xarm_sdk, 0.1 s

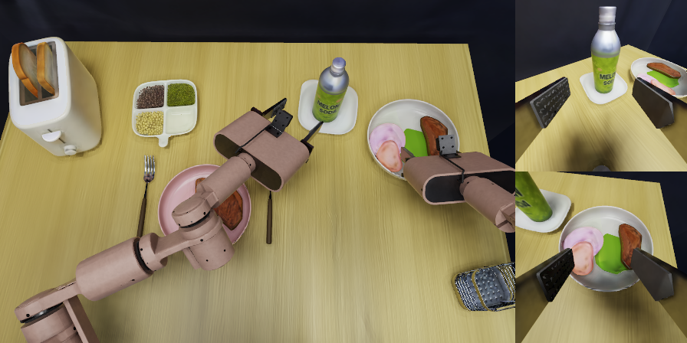R 575 -306 95, 65 4 -76, 10 -99 3, 72. L 634 -49 131, 73 -53 -43, -58 -81 0, 82. Camera 261 -3 802, 35 5 -94, 4 -100 -4
right.set_servo_cartesian([575.3, -305.7, 94.8, 177.5, -40.8, 7.7])
right.set_gripper_position(742)
left.set_servo_cartesian([633.9, -48.9, 130.9, -179.9, -64.6, -35.8])
left.set_gripper_position(846)

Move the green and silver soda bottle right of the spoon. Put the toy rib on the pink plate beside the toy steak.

right.set_servo_cartesian([595.2, -356.3, 91.0, 176.8, -39.7, 1.8])
right.set_gripper_position(698)
left.set_servo_cartesian([655.5, -70.8, 129.9, -179.1, -65.6, -37.0])
left.set_gripper_position(850)
